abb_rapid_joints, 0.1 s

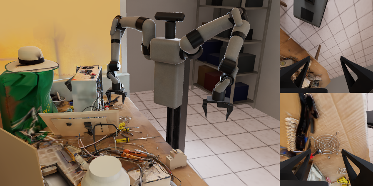R joints -77 94 -128 -117 -121 -25 -4, 128 -337 36, 5 3 -100, -43 90 0, 89. L joints -31 129 -51 -135 -55 -43 -19, 239 392 170, 0 0 -100, -37 93 0, 89. Torso joints 651. Base. Camera 1386 794 713, -75 -56 -34, -60 80 0
T_ROB_R: MoveAbsJ [-76.9,94.1,-127.8,-116.9,-121.2,-25.0,-4.1], vmax, fine, tool0;
T_ROB_R: g_MoveTo 89.4;
T_ROB_L: MoveAbsJ [-30.8,128.7,-50.7,-135.0,-55.5,-43.2,-19.4], vmax, fine, tool0;
T_ROB_L: g_MoveTo 89.1;
Set_torso [650.8];
Set_base [0.0,0.0,0.0];

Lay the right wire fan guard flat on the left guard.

T_ROB_R: MoveAbsJ [-76.3,93.6,-127.8,-116.9,-121.2,-24.3,-4.6], vmax, fine, tool0;
T_ROB_R: g_MoveTo 90.0;
